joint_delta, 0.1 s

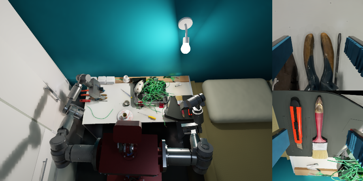R joints 146 -82 75 100 28 -141 22, 378 -392 168, 17 2 -98, -11 99 0, 73. L joints -143 -81 123 -44 -54 81 68, 540 284 56, 4 -41 -91, -99 -14 2, 68. Camera -116 -49 1344, 48 3 -88, 4 -100 -2

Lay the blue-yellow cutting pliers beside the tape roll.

R503500497495500503497501 L487504487534490500503500
